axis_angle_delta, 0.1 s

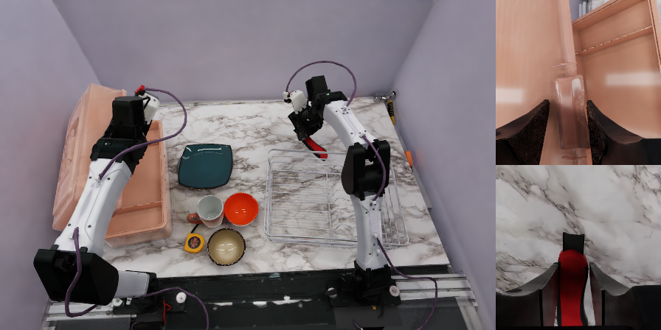R 529 -191 79, 38 29 -88, 64 -77 3, 32. L 379 361 286, 77 41 -49, 0 -77 -64, 42. Camera -154 17 924, 55 -1 -84, -3 -100 -1

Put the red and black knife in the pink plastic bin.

right position: 1.2 -0.1 3.9; rotation: 0.38 -0.91 -0.12 6.1; gripper: 0.0
left position: 0.0 -0.6 -0.6; rotation: -0.81 0.47 -0.34 4.1; gripper: 4.1
